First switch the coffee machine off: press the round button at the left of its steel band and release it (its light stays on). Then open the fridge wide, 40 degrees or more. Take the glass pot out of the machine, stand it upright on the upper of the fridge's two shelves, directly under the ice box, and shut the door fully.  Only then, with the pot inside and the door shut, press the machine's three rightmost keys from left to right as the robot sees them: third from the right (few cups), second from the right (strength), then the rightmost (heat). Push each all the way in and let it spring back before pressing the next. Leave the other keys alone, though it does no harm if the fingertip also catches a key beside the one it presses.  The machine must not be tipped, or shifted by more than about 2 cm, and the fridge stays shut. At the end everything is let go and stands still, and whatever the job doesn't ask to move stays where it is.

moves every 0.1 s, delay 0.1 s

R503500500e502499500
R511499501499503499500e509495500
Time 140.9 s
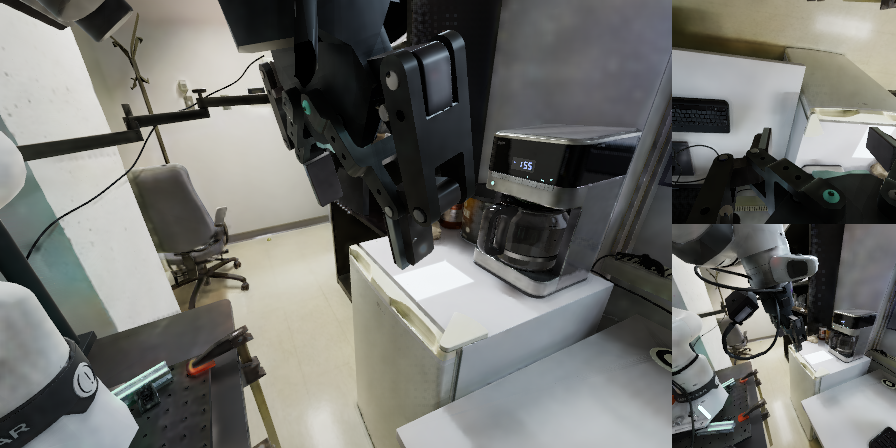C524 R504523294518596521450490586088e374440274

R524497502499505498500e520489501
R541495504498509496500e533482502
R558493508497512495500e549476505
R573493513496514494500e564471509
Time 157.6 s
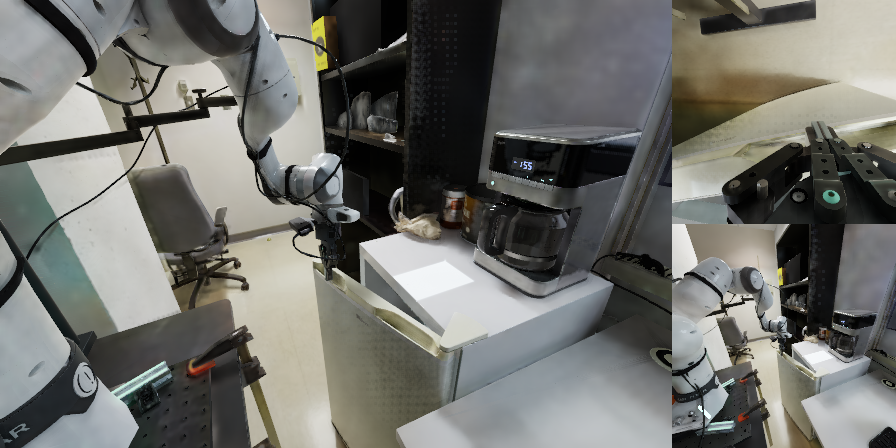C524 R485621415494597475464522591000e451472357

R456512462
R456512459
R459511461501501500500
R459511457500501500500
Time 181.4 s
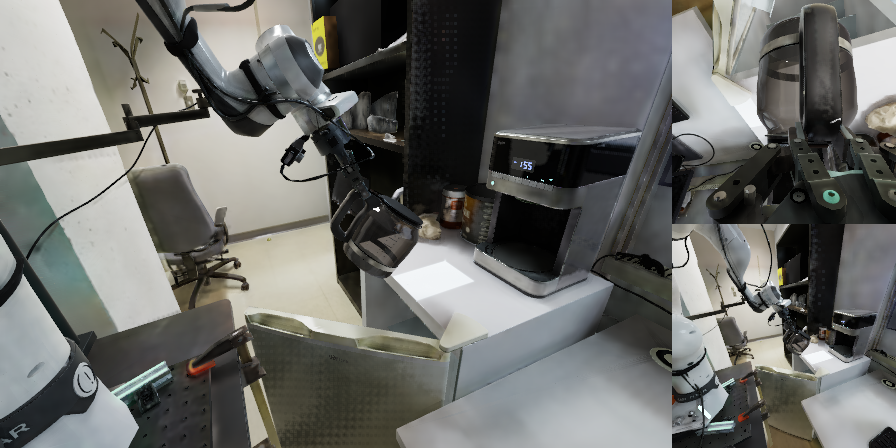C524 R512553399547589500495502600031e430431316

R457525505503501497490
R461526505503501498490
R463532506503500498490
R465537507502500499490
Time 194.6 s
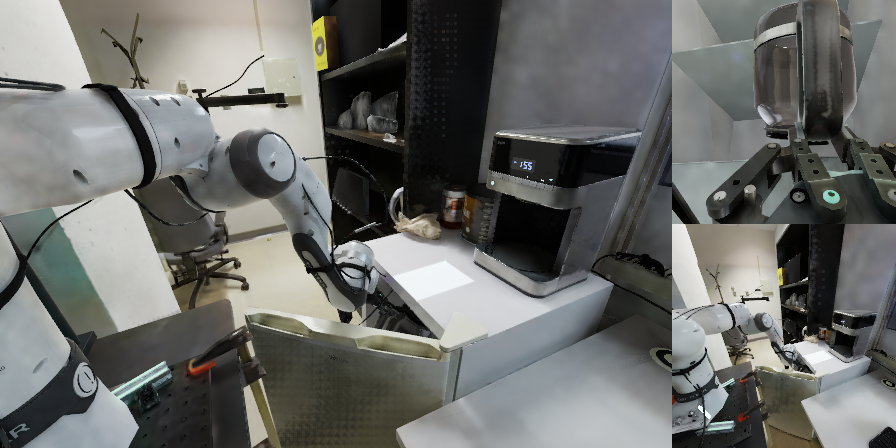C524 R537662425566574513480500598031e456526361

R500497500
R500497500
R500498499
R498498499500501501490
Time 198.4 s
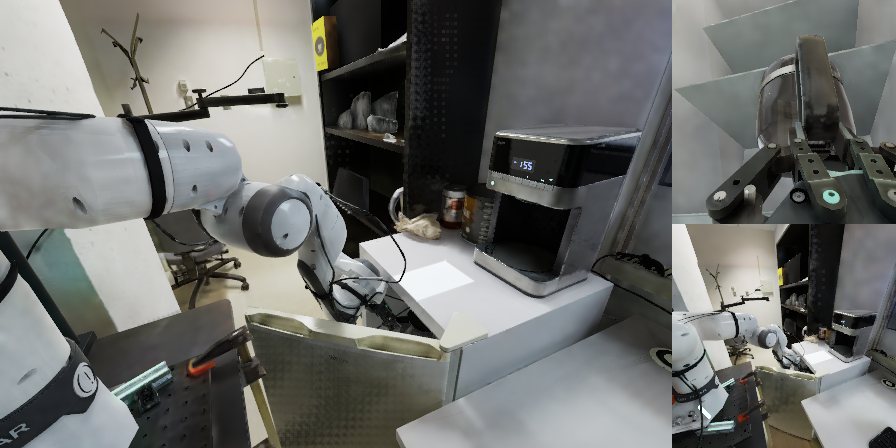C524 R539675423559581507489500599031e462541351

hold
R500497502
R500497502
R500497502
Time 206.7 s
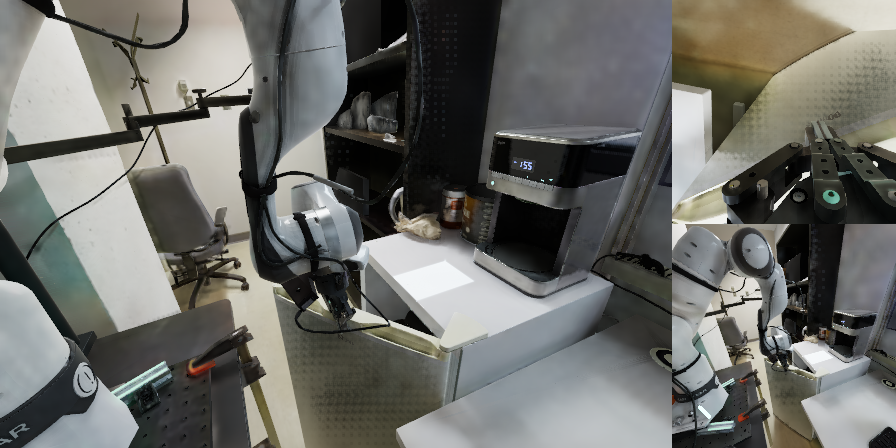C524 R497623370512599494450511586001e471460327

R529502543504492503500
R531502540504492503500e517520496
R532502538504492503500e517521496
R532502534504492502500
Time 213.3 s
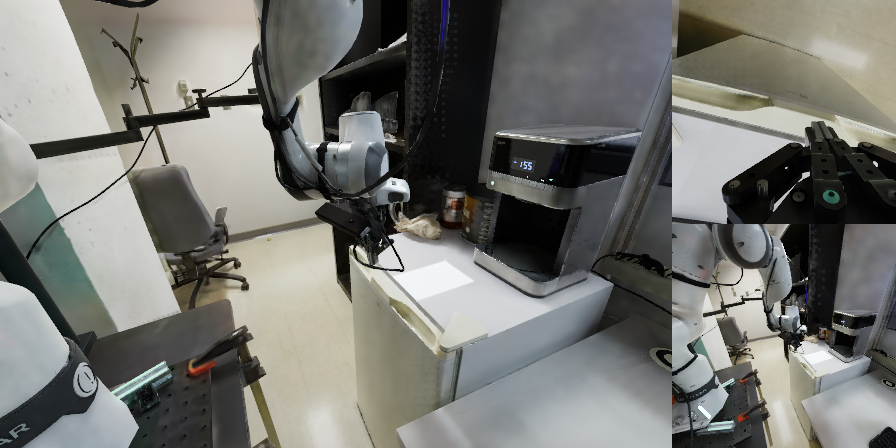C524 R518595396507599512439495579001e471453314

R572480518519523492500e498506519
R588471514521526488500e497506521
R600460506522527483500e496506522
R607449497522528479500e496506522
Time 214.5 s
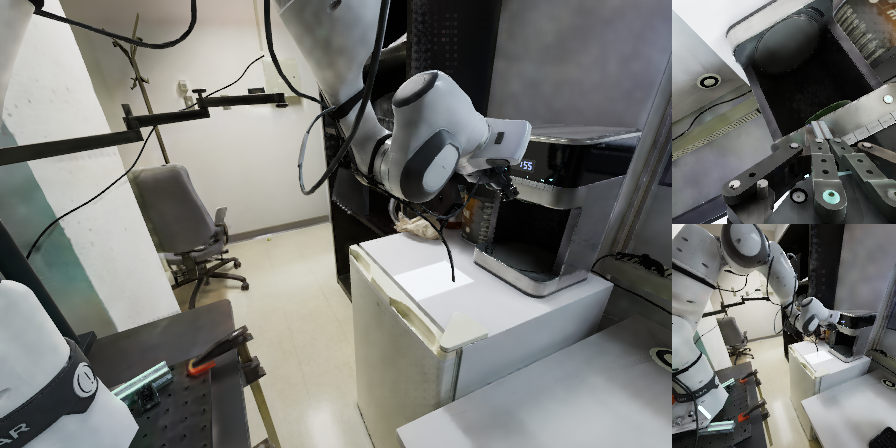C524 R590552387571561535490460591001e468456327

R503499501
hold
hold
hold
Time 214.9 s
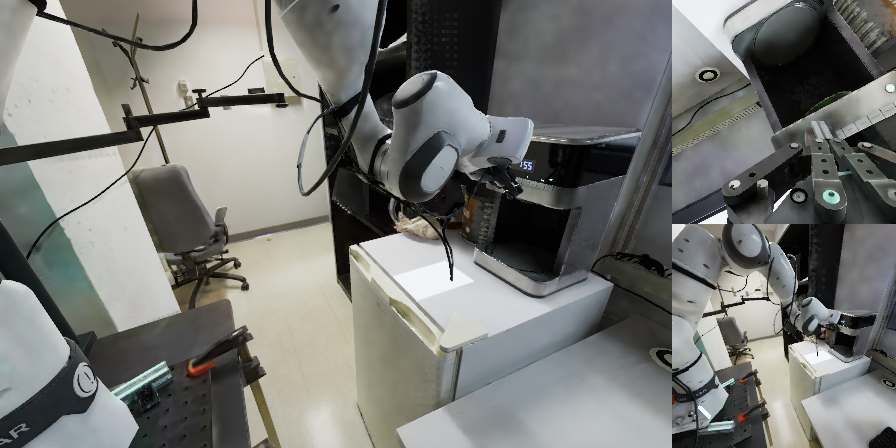C524 R591551387573560534491459591001e468456327

hold
hold
hold
hold
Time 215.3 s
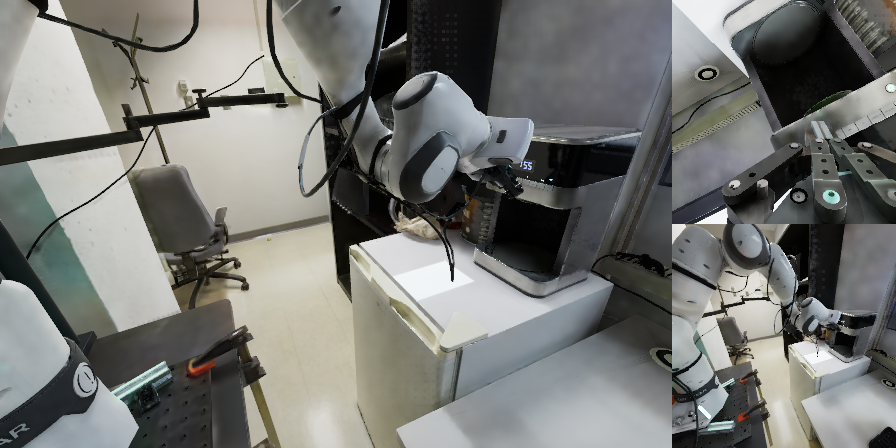C524 R591551387573559534490460591001e468457327

hold
R505500503
R511499506
R515500507
R517501507
R514503506
R512504505
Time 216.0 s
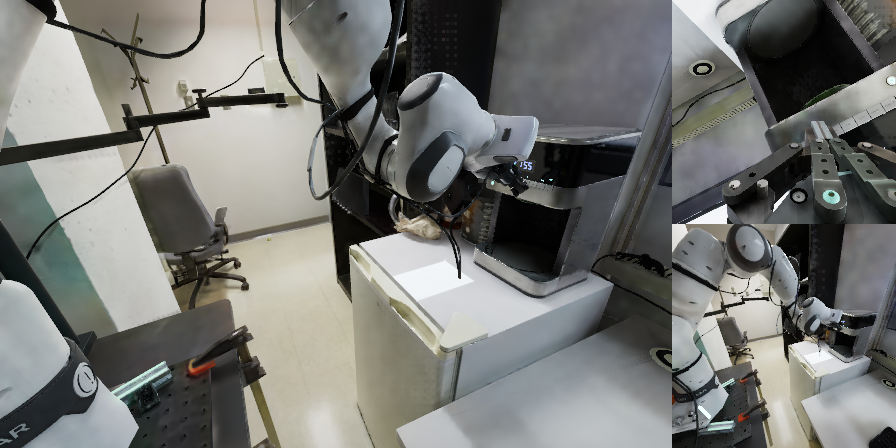C524 R595550389574558535489459591001e469459328

R511503504
R508503503
R507503502
R506503502
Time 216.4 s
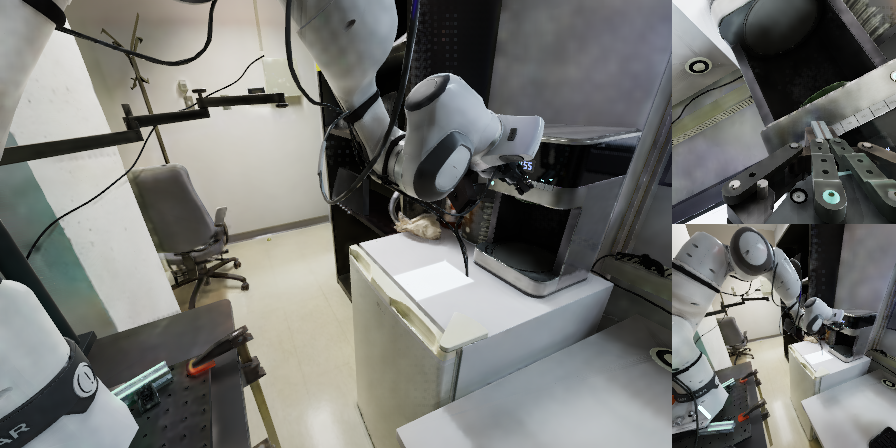C524 R598551390574557535489459591001e471461329

R506503502
R505503501
R505503501
R506503501
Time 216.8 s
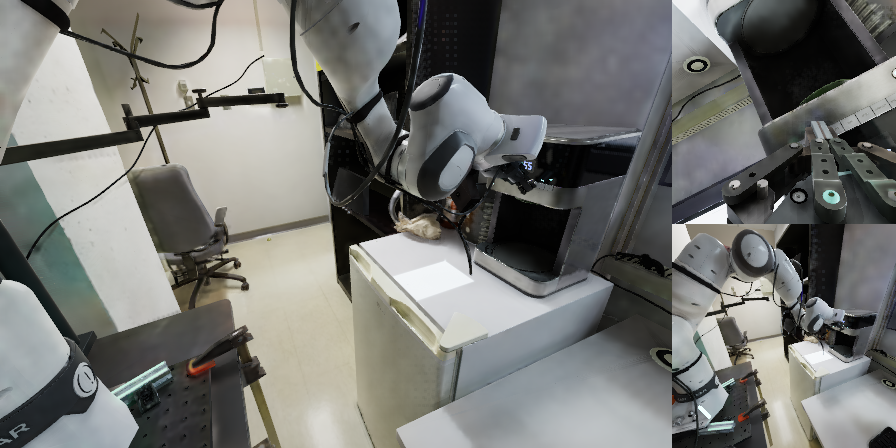C524 R599551391574557535489459591001e471462329

R505503501
R503503500
R502503500
R502503500
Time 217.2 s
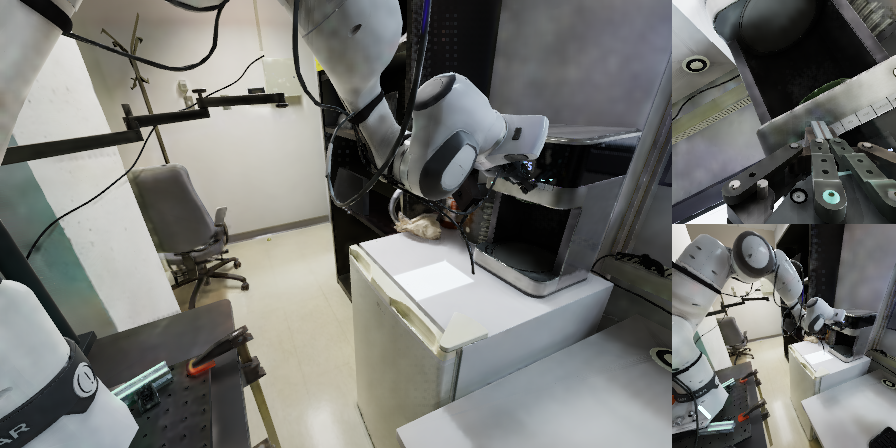C524 R600551391574557535489459591001e472462330

R502503500
R502503500
R502503500
R502503500
R495503497
R489503495
R486502490
R484501486
R487498484
R491495483
R495494486
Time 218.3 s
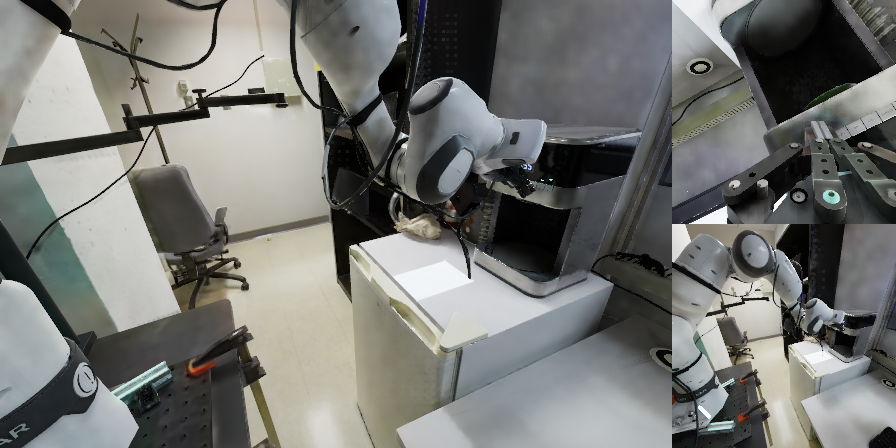C524 R599552389574558534490460591001e472462329

R497494491
R497496496
R498497500
R499497502
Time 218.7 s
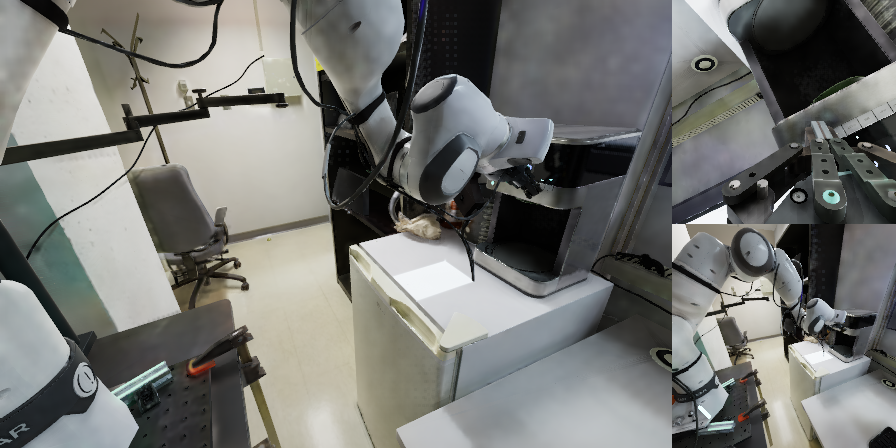C524 R600551387575558533491460591001e472462328

R501497502
R501498502
R502500501500499503500
R503501502500499503500
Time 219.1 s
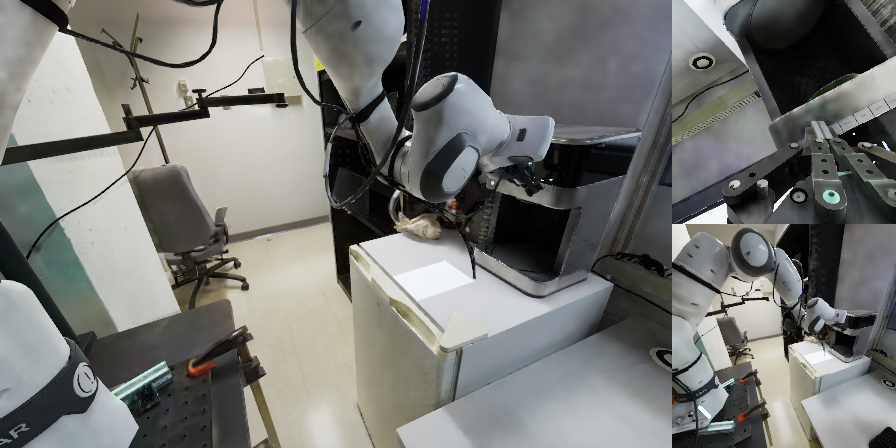C524 R600550388575557534490459591001e472462328

R505502502500499503500
R504502502500499503500
R503503501
R502503500
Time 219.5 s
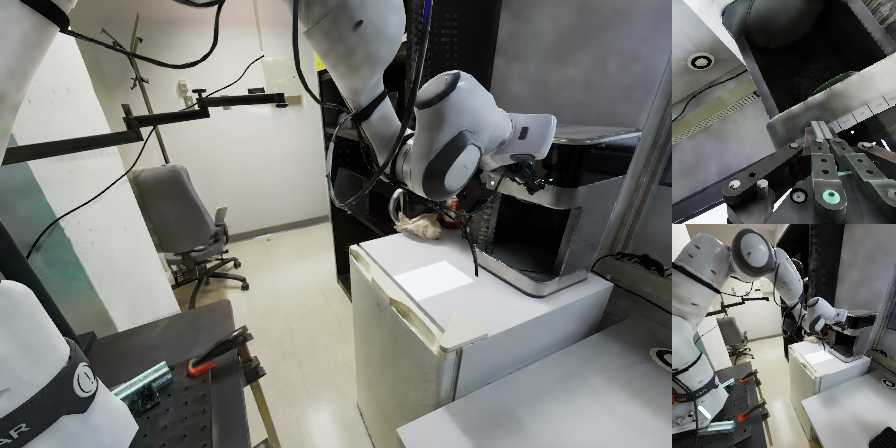C524 R601550388575557534490459591001e472462328

R502503500
R502503500
R502502500
hold
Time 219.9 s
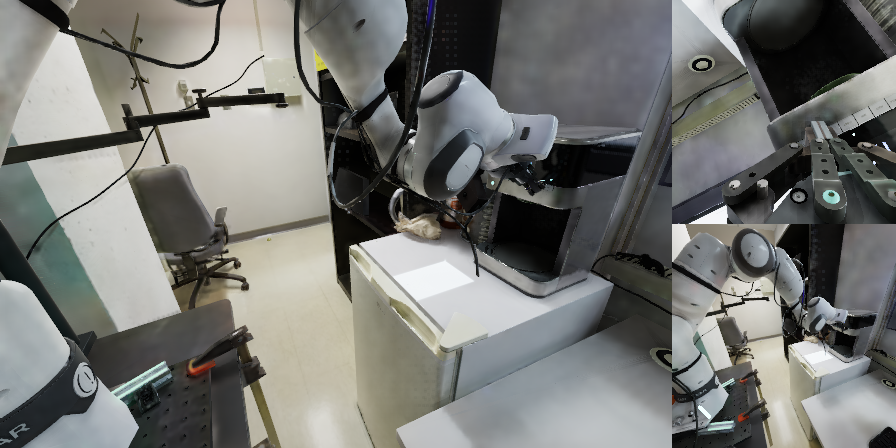C524 R601551388574559534490459591001e472462328

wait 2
R501498501
hold
R496500497
R490501493
R487500488
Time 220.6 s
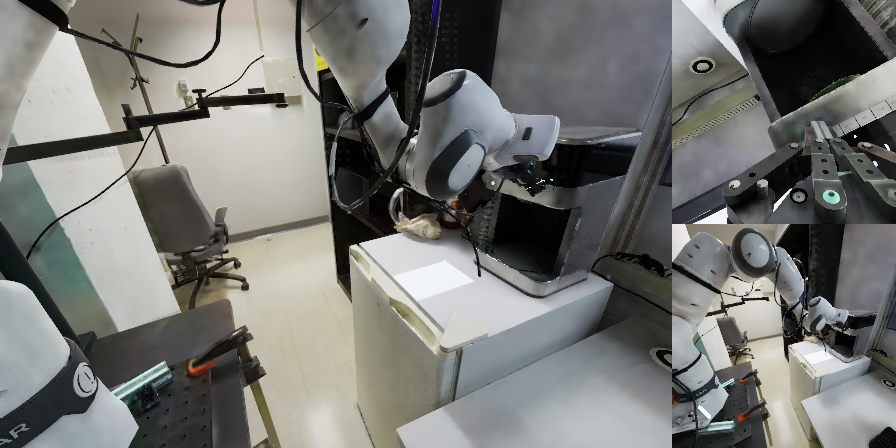C524 R601551388573559534490459591001e473462327

R485499484
R487496483
R489494484
R491493489
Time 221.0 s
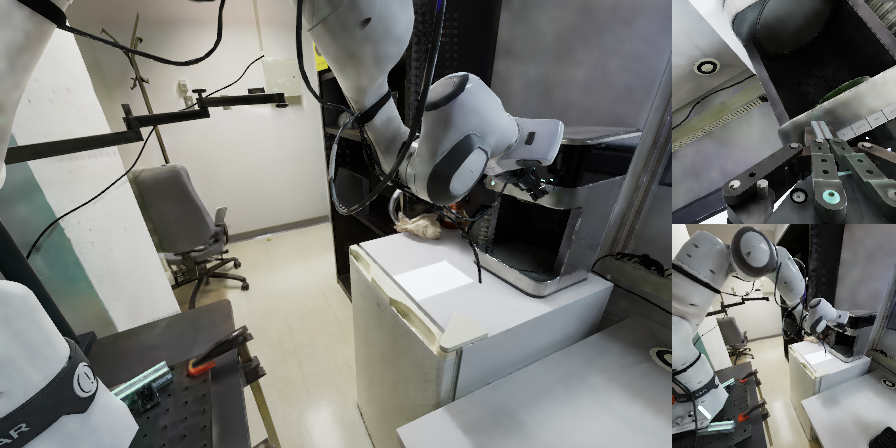C524 R601553385573559534491460591001e474462325

R493493494
R494494499
R495494501
R497494502
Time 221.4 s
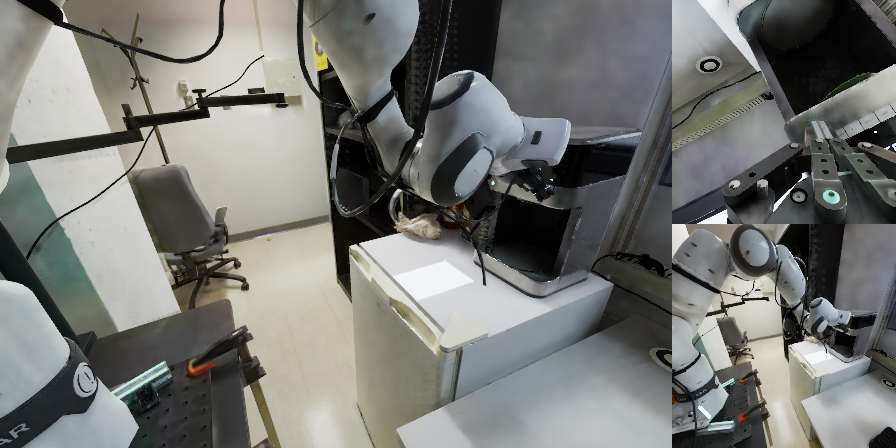C524 R602552383573559534491460591001e474461324

R499495502
R499496501
R499498501
R501499502
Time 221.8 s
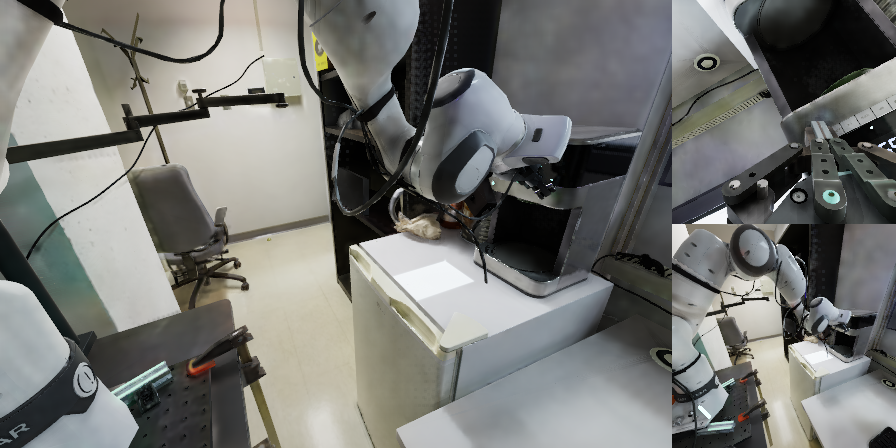C524 R603551384573559534490459591001e474461324

R502500502
R502500502
R501500502
R501500502
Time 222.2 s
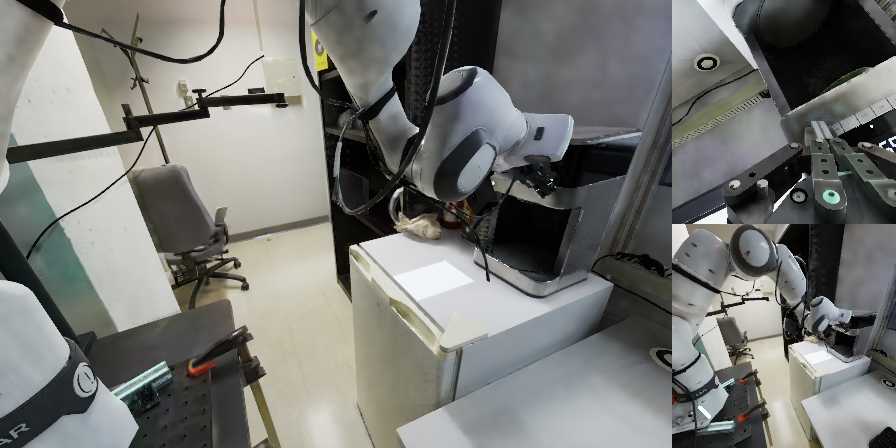C524 R603551384573559534490459591001e474461324

R501500502
R501500502
R501500502
R501500502
R501500502
R495501498
R489502494
R476500489500500500530
R464498484500500500530
R465495486500500500528
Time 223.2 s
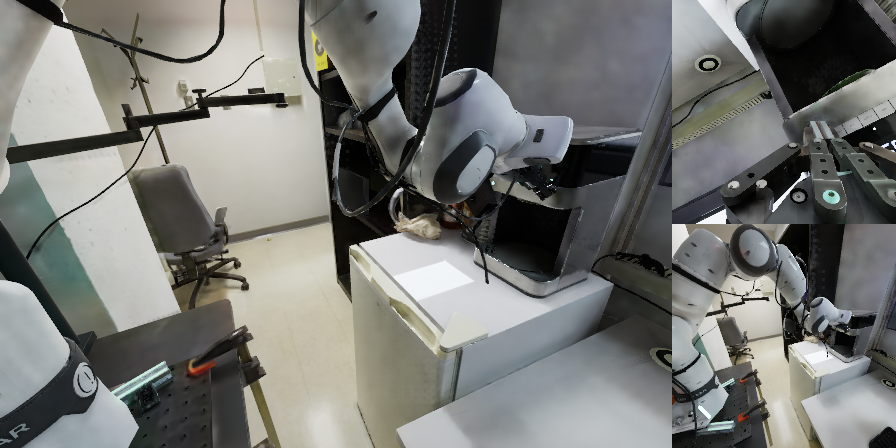C524 R602552383573559534491459591007e474461323

R461488485500500500540
R461482486500500500540
R460480486500500500531
R465483487500500500522
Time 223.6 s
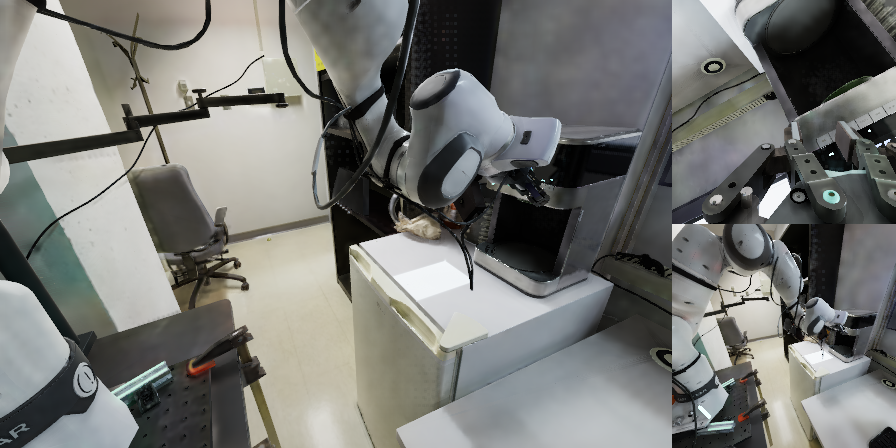C524 R596551380573559534490459591043e471457322

R465475488500500500533
R466467488500500500524
R471471490500500500520
R475479492500500501515
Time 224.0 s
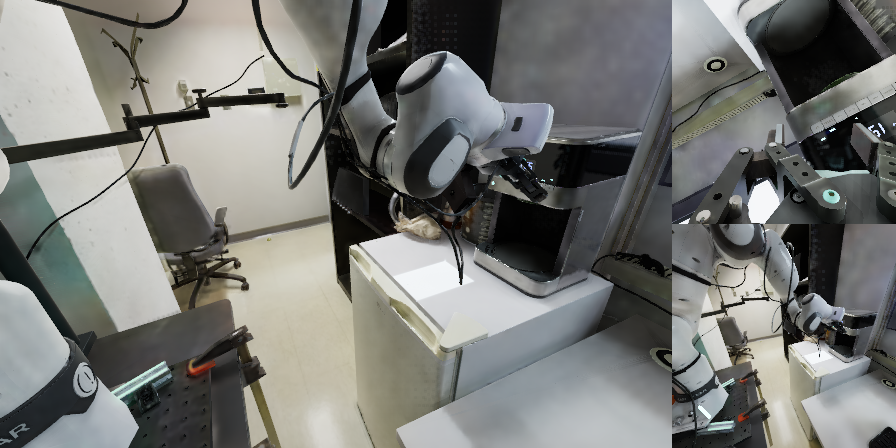C524 R591545378574558534490459591070e467451320

R479490493500500501506
R482497494
R484500495
R486499495
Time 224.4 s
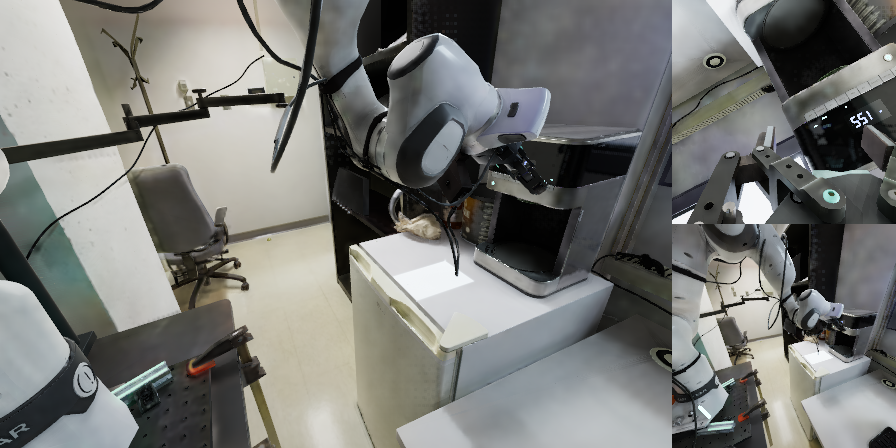C524 R589541378574558535490459591081e464448319

R488497496
R491496498
R494497499
R498498500
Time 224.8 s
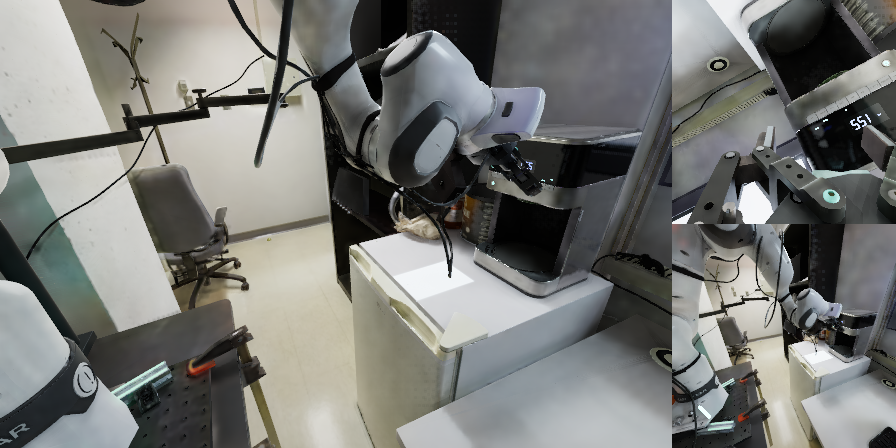C524 R585541376573559534490459591081e462446318

hold
R503501501
R503501501
R503501501
R503501501
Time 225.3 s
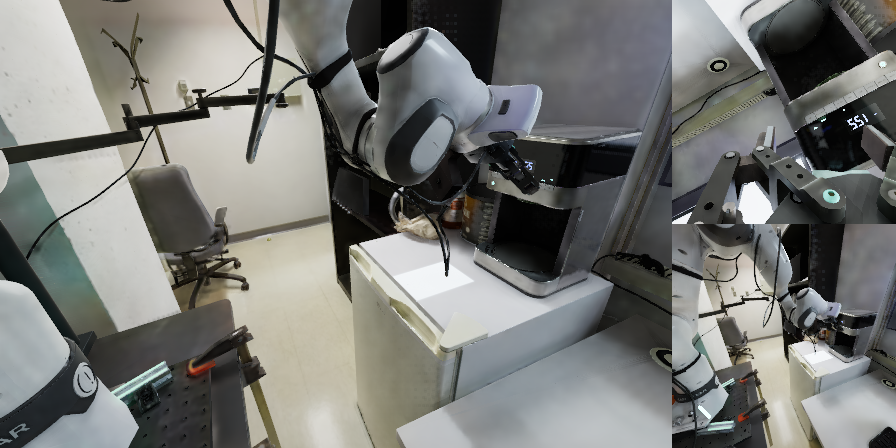C524 R584540376573559534490459591081e461445318

R503501501
R503501500
R503502500
R503502500
R503502501
R503501501
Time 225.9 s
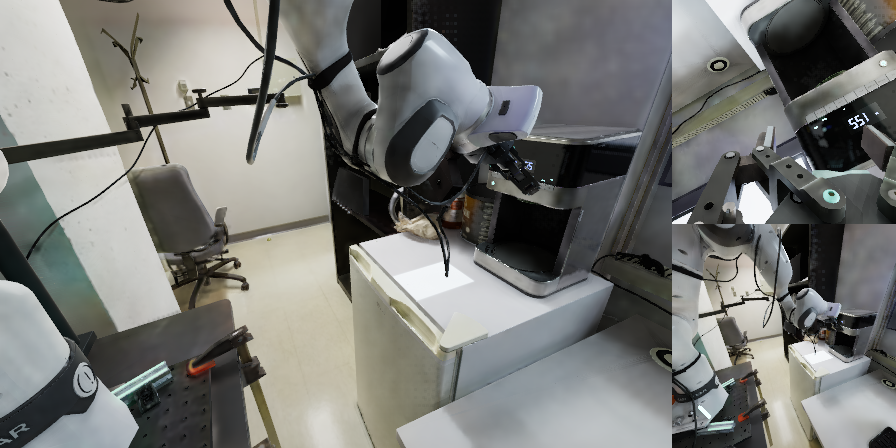C524 R585541376573559534490459591081e461446318

R503500502
R502499501
hold
hold
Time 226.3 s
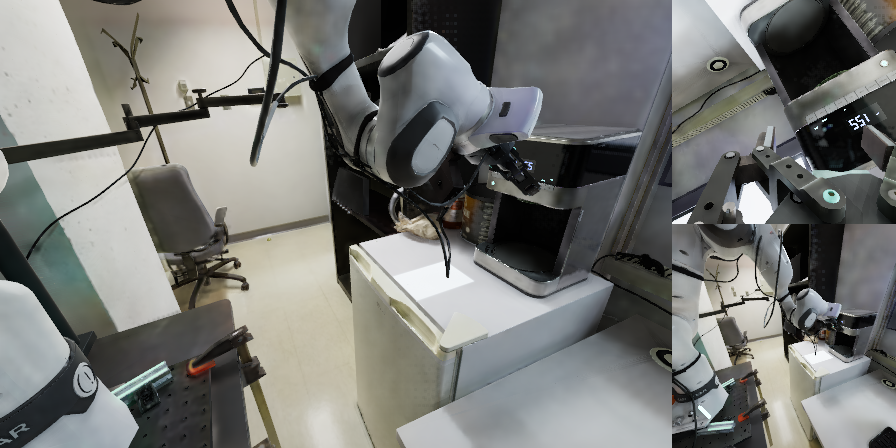C524 R585541376573559534490459591081e461446318

hold
hold
hold
hold
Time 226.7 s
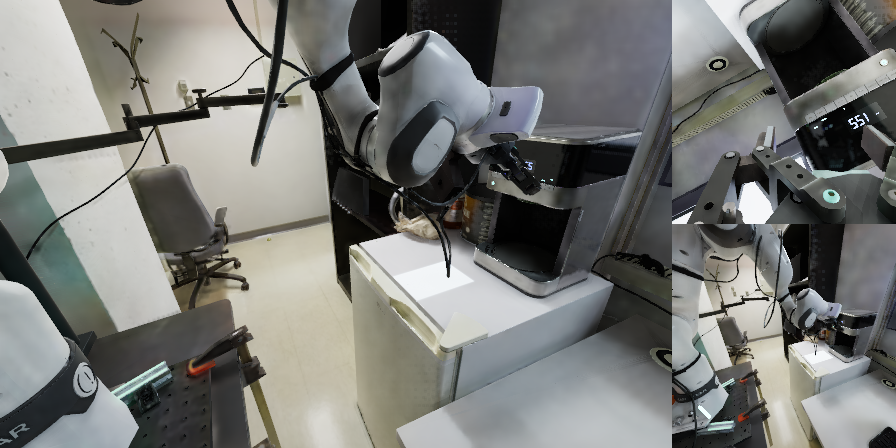C524 R585541376573559534490459591081e461446318

hold
hold
hold
hold
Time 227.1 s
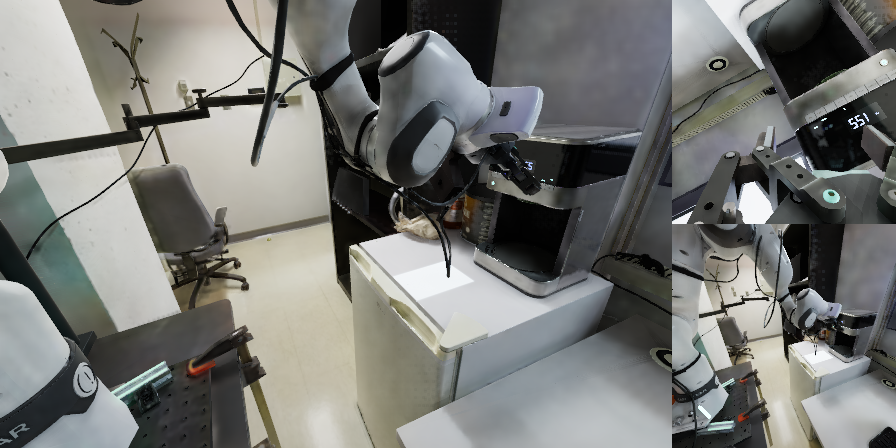C524 R585541376573559534490459591081e461446318

hold
hold
hold
hold
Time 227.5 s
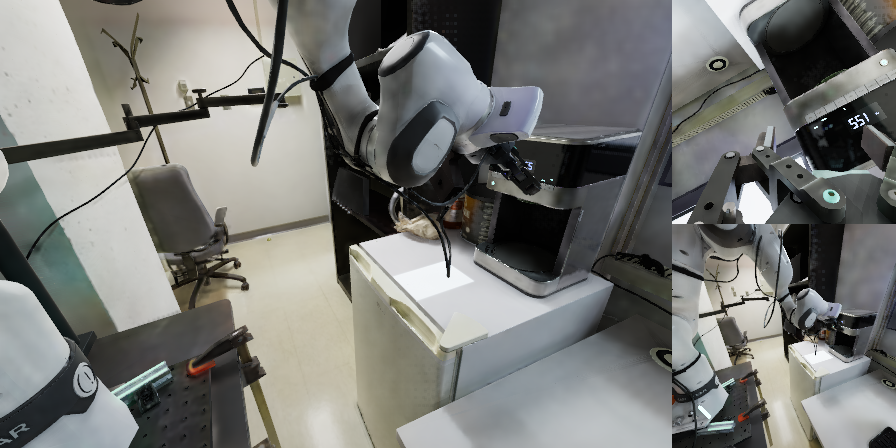C524 R585541376573559534490459591081e461446318

done
